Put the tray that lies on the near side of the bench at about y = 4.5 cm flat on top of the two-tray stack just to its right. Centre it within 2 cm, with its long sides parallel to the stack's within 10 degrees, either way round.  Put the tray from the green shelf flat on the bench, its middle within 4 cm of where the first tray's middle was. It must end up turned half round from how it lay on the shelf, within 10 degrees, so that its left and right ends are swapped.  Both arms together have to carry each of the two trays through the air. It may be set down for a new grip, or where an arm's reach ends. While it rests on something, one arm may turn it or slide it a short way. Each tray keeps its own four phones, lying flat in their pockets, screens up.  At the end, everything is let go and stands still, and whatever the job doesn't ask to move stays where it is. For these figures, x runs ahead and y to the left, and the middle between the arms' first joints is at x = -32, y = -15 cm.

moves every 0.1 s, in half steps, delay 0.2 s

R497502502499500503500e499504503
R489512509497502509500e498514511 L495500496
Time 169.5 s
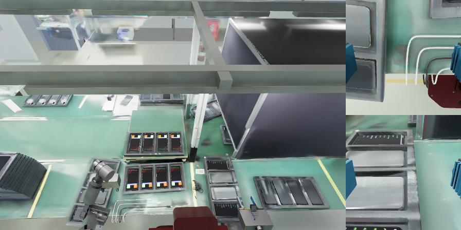C546 R610770346494533594600503505074e612740210 L414772352497600500600503505074e402743313

R475520524496502519500e500532526 L495500496
R458528537494502528500e500546540
R441532548492500532500e499556556
R422532556490496535500e497562569
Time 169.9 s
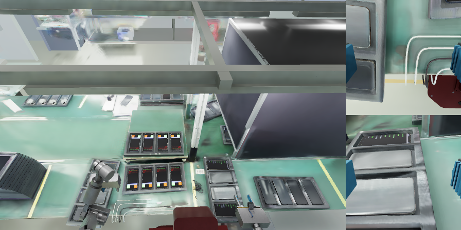C546 R604774351490534594599515505074e612746216 L414772352497600501600503505074e402743313

R402528562488492539500e498564585
R386524563485488539500e498564599
R373518565481484537500e497560612
R365512560478480531500e496552625
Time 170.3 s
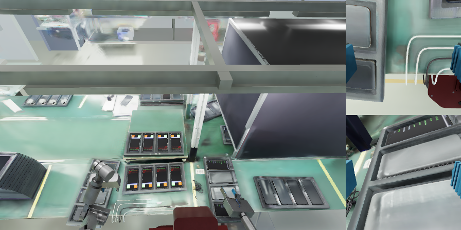C546 R586779363477537590592539508074e612758231 L414772352497600500600503505074e402743313

R364504551478476524500e496540632
R367504538476474518500e497526634
R379500531473476510500e496512636
R396496523475476502500e495500635
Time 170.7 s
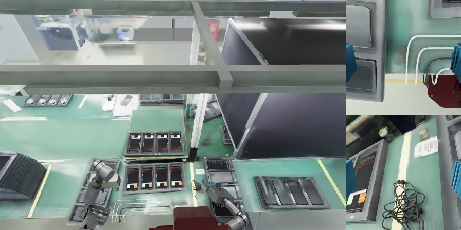C546 R553782375452545575578561514074e612767261 L414772352497600500600503505074e401743313

R414492518479478497500e495486628
R436498511477482491500e496476618
R458498509480486487500e496470606
R474498508483490485500e497466590
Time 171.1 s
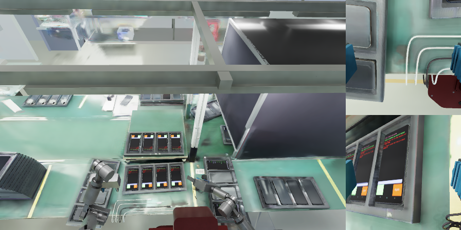C546 R534782379443559557578561515074e611766288 L414772352497600500600503505074e401743313

R486498507486492485500e497466576
R493496504488494486500e496468560
R499496503492498491500e499476542
R501498502495500496500e500486522
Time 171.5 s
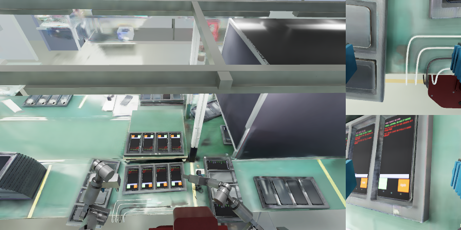C546 R531782381446570547583554515074e611760304 L414772352497600500600503505074e401743313

Re497496507
R498502497
hold
hold
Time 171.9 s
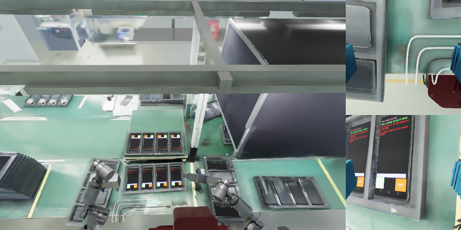C546 R531781382448573545585551514074e611757309 L414772352497600500600503505074e402743313

hold
L509506511503500493500e504504499
L527518542510498479500e514512496
L542528575519496466500e526518492
L543532594524494460500e531524489
L532532599528492462500e533524488
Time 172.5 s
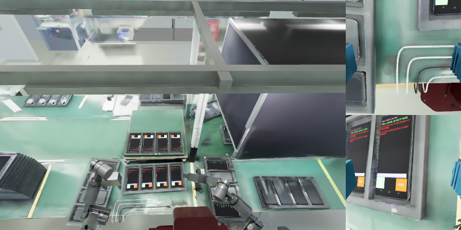C546 R531781381448573545585552514074e611757309 L419775361512599508599488505074e404745312

L514530584525490472500e531520489
L502522551515492483500e521512491
L499508517506496494500e508504497
hold
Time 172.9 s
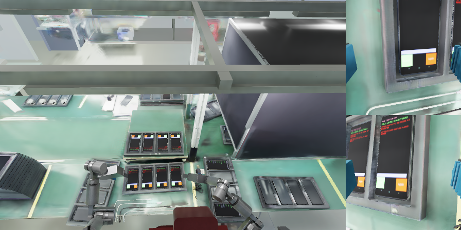C546 R531781381448573545585552514074e611757309 L423781377530592524594467506074e410749310

hold
hold
hold
R497508509498500497464 L499508503503498501464
R492516517493500493464 L499516506506498501464
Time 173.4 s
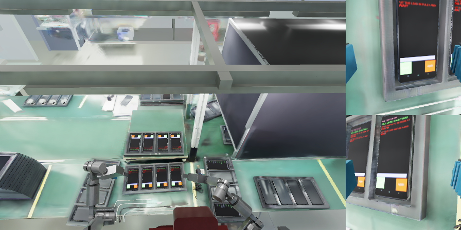C546 R531781381448573545585552514074e610757310 L423781378532591526594466507074e411750309

R491512515494498494486 L498514504504498499486
R493512514496498493500 L499514506504498499500
R492516517495498492500 L500518507507498500500
R493512514496498493500 L498516504506498501500
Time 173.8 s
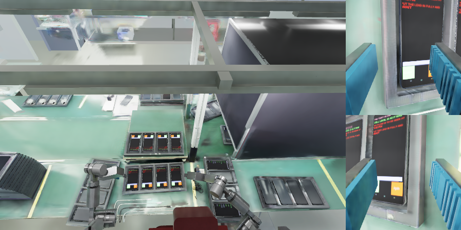C546 R530785385452578541587548511040e608754313 L422785379531590529594465508040e411752306

R494514513494498494500 L498516504506498501500
R493518514493498493500 L500518507507498500500
R492514513496500493500 L501518504506498501500
R492516510496498493500 L501518504506498501500
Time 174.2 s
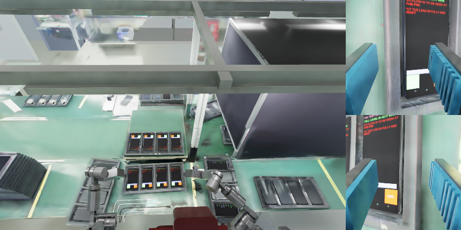C546 R529788388455582537589544510040e604751317 L422788381530589534594466507039e412754303

R493520512492498491500 L499520506507496500500
R493514512493498493500 L501518504507496500500
R492516510495498492500e488474522 L501520504507498500500
R494522509493498490500e484470523 L502524506507498500500
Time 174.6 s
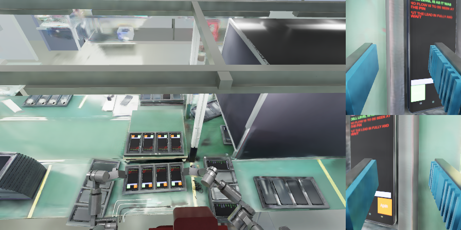C546 R527793390460586532592539508040e599746322 L422792382529587540594466508039e414758299

R496518508493498493500 L502520503506496501500
R496518508 L502520503
R493522507 L502524506503500501500
R496520505499500498500 L502520506
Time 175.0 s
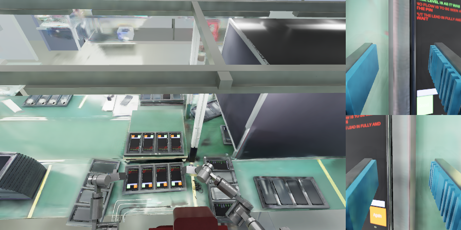C546 R526797392465589528594535507040e596742325 L422796383528585544594466508039e415760295

R497516502 L502518503
R494518502 L502518503
R497512502500500500490 L502512503500500500490
R498506501500500500490e506494506 L501506502500500500490
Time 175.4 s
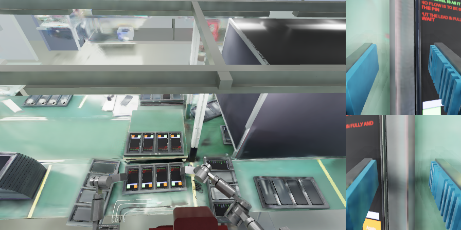C546 R525801393465590527594534507040e594741325 L423800384528585545594466507039e416761293

R500504500500498500467e507494507 L500504500500500500467
R500502500500498500469 L500502500500500500469
R500500500500500500480 L500500500500500500482
R500498500500500500480 L500500500500500500482
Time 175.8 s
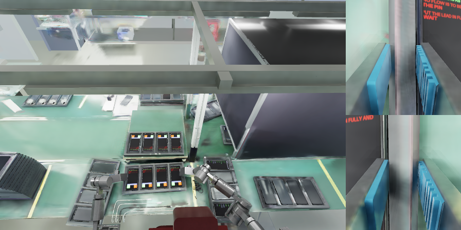C546 R524802392465590526594534508022e595741326 L423801385528585545594466507019e416761293

R500500500500500500480 L500500500500500500482
R501490497 L501490494
R501478490 L501478490
R501480490 L501480490
R501480490 L501482490
R500480486 L500480486
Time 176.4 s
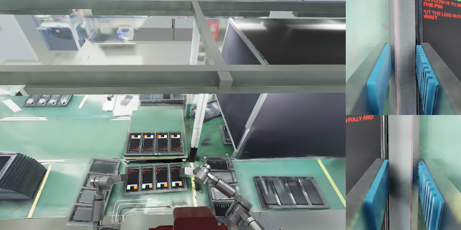C546 R525800390466590526594533509021e596741326 L424800382528585544594466508019e416762293

R500484486 L500482486
R502484484 L500484486
R501482483 L501482483
R500484486 L502484484
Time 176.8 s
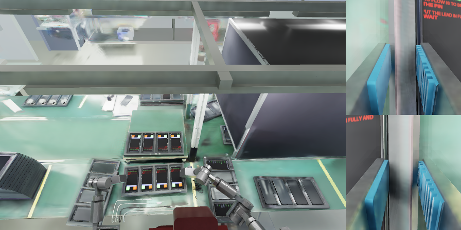C546 R525797388465590526594533509021e597742325 L424796379528585544594466507019e416762292

R500492493 L500492493
hold
Re506494506
Re506494506
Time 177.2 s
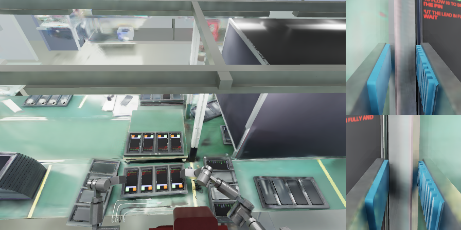C546 R525794385465590526594533509021e598742325 L424794377528585544594466507019e416762291

hold
hold
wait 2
R511494498 L510496501
R521490496 L522490500
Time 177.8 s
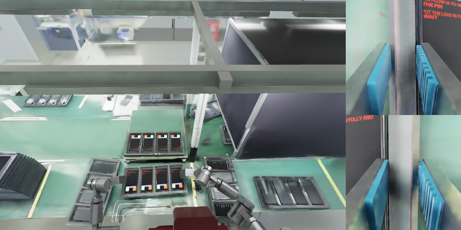C546 R525794385465590526594533509021e599742326 L424794377528585544594466507019e417762291

R525490498500502500490 L526488502
R524490496 L523490502500502500490
R524490496500502500490 L523490502
R524490496 L523488502
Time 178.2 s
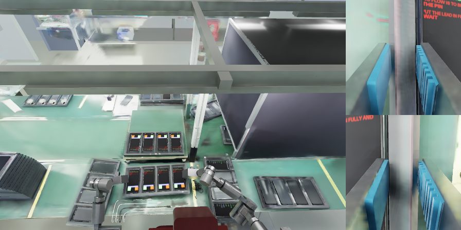C546 R530792384466590526594534508021e603743326 L428791377528585544594466506019e419762293

R527490497500502500490 L523488502500502500490
R524490496 L523490502
R524492493500502500490 L523492502
R527494494 L526492502500502500490
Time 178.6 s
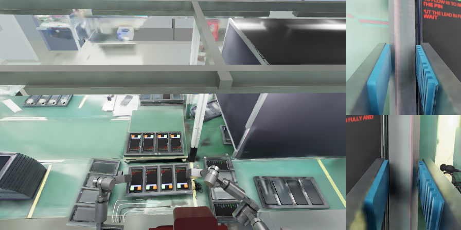C546 R534790384466590527594534507021e606743325 L433789377529585543594466505019e421762294

R527494494500504500490 L526492502
R523492495e508510490 L523492502500502500490e522498507
R524496493e508510490 L524496501e520498506
R525498491500504500490 L527496501500504500490
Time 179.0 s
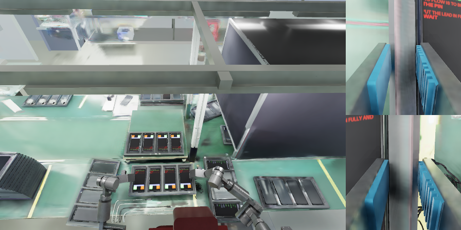C546 R540788382466590527594534505021e611745324 L439787378529585543594466503019e424761296

R528498491 L524496501
R525496491 L524498501
R523498492499502498490 L524498501500502500490
R525500491499504498490 L524500501500504500490
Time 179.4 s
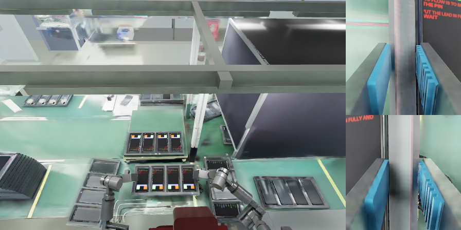C546 R545787380467590528594534503021e613747322 L444787378530585542594466502019e427761296

R526500488 L524500501
R524502489500504500490 L524500501500504500490
R525502491 L524500501e494500502
R525500491 L524500501500502500490e491500501
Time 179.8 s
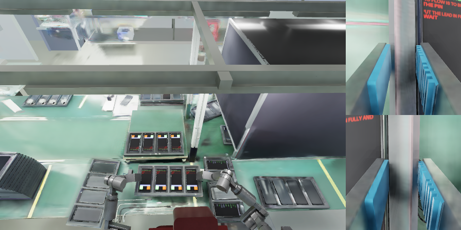C546 R550787378468590528594533501021e617748320 L449787378531586542594466500019e429761297

R527500490500504500490 L526500500500504500490
R524502489 L524500501
R524502489 L524500501500502500490
R526500488500504500490 L526500502500504500490
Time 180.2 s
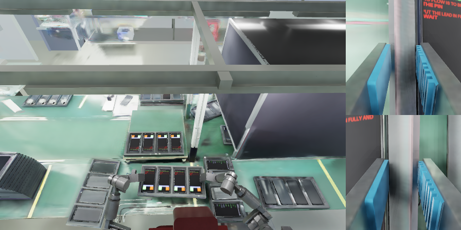C546 R555787376468590529594533499021e621750317 L454787378532586541594466497019e429761297

R526500488 L526500502e491498504
R522502490500502500490 L524500501500502500490e486498504
R525502491500504500490 L526500500499504498490
R526500488 L526498500
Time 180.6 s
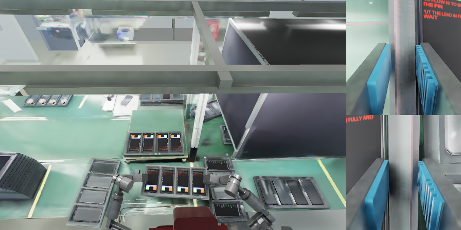C546 R561787373469590530594534496021e625751314 L460787379533586540594466495019e430760298

R526500488500502500490 L526498500500502500490
R525500491500504500490 L524500501500502500490
R524500489 L526500502500504500490e489498505
R524502489500504500490 L526500502e486496507
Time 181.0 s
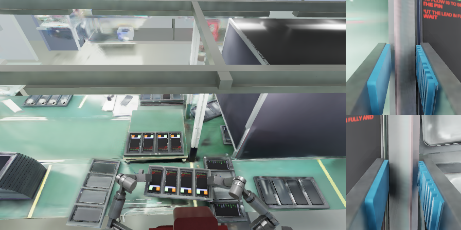C546 R567787371470590531594534494021e629752311 L466787378534586539594466493019e430760299

R524502489 L524500501500502500490
R524500489 L524500501500502500490
R524500489500504500490 L526500502502504499490
R524500489 L527500501e493496507
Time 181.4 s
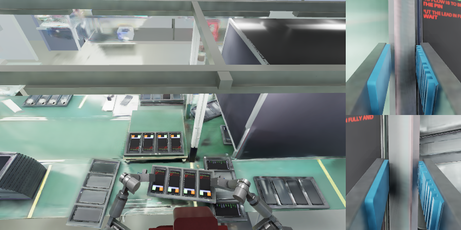C546 R572787369470590531594534492021e633753308 L471787379535586538594466490019e430759301

R526500488500502500490 L526500500500502500490e491494511
R524502489499504498490 L524500501
R522502490 L524498501500504500490
R524500489500502500490 L527498501
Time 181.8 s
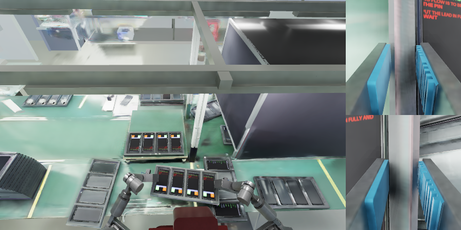C546 R577787366472590532594533489021e637753304 L477787379536585538593466488019e430759302

R526500488500504500490 L527500501500504500490
R524500489 L524500501e490492514
R524500489500502500490 L527498501500502500490e487490516
R526500488 L527500501500504500490
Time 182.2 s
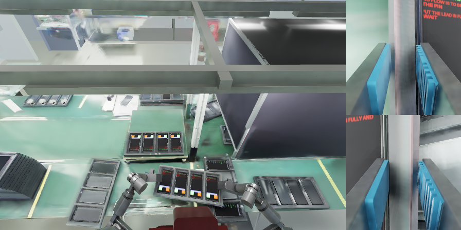C546 R583787364473590533593533487021e640754301 L482786379537585537593466486019e432758303

R526502488500504500490 L527500501
R522502490e506506480 L524498501500504500490
R522500490 L524498501e495490515
R524500489500504500490 L527500501500502500490e493490514
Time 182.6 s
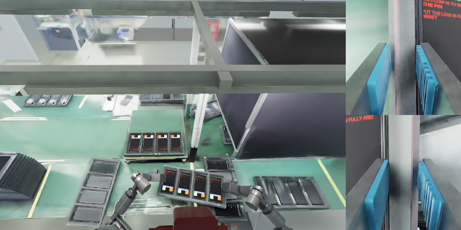C546 R588787362473590533593533485021e644754297 L488787379538585536593466483019e432756306

R526500488 L527500501500504500490
R524500489 L527498501
R524500489500502500490 L527498501500502500490
R524500489500504500490 L527500501500504500490e497488514
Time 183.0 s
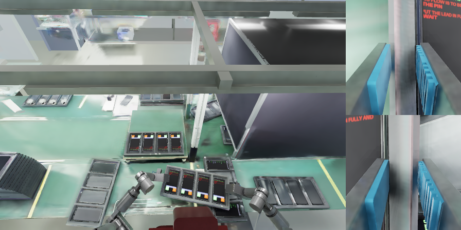C546 R593787360474590534593533483021e646754293 L493787379539585535592466481019e432754308

R524502489 L527500501e492486517
R523502487500502500490 L524500501500502500490
R523500487500504500490 L526498500500504500490
R524500489e504504481 L527498501
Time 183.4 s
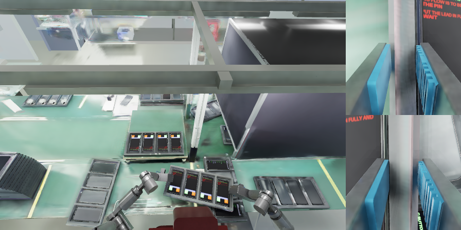C546 R599787357475590535592534480021e649754288 L500787379539585534592466479019e433752311

R524500489500502500490e503504479 L527500501500502500490e498486516
R521500488 L526500500500504500490e493484519
R521500488500502500490 L527498501
R524500489500504500490 L527500501500502500490
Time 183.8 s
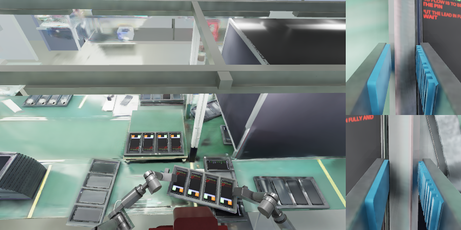C546 R604787354475590535591534478021e651754284 L505787379540586533591466477019e435750313

R524502489 L527500501500504500490
R521500488500502500490 L524500501e502486513
R521500488 L526498500500502500490e502486513
R523502487500502500490 L529498500500504500490
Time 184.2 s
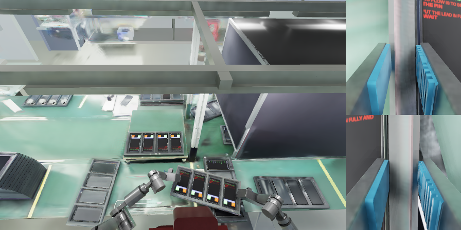C546 R608787353476590536591534476021e654753279 L511787380541586532591466475019e437748315

R524500489500504500490 L527500501
R522500490 L524500501500502500490
R521500488500502500490 L526498500500504500490
R523500487500504500490 L527498501
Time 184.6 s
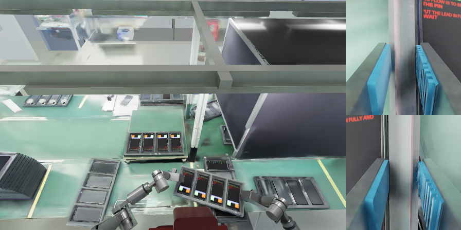C546 R614787350477590537590534473021e656751274 L517787379542586531590466472019e440745317

R524500489e501500480 L527500501500502500490
R522500490499502498490e501500483 L527500501500504500490e508484512
R519502490 L527498501e506484513
R521502488500502500490 L527498501502502499490
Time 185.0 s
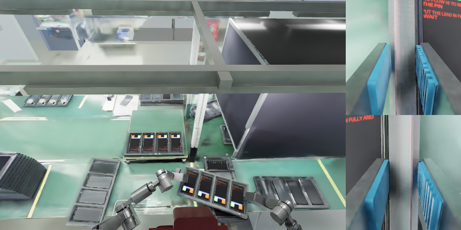C546 R619787348478590537590534471021e658751270 L522787380542586530589466470019e444743318

R524500489500504500490 L529500500502504499490
R521500488 L526500500
R521502488 L526498500
R522504490500502500490 L527500501500502500490
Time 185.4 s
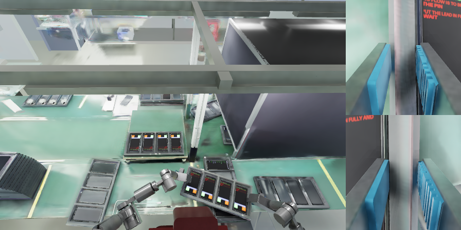C546 R623787346479590537589533469021e659749266 L528787380543585529589466468019e446740320

R522504490 L527502501
R522504490500502500490 L526502500499502498490
R522508493 L525506498e513486506
R522510493 L526508495
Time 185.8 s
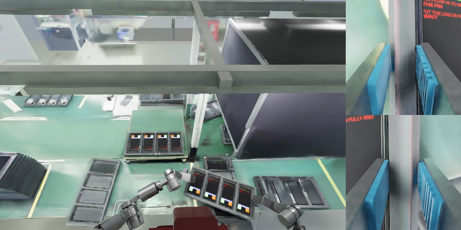C546 R629787344480590538588534468021e660748260 L534787379544585528588466466019e451738320

R522510493 L526510495
R523510495 L524508496
R512510497 L513506498
R502508499 L504506499
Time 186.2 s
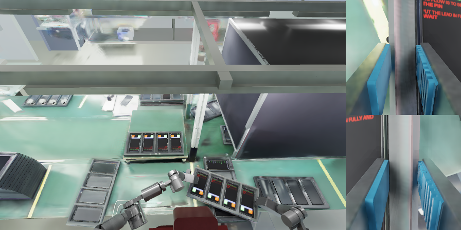C546 R634790342480590538588534467021e660747257 L539790379544585528588466466019e454736320

R497508499 L501506502
R497508499 L500508500
R499502498500500500514 L500504500500500500514
R501498497500500500509 L499500498500500500511
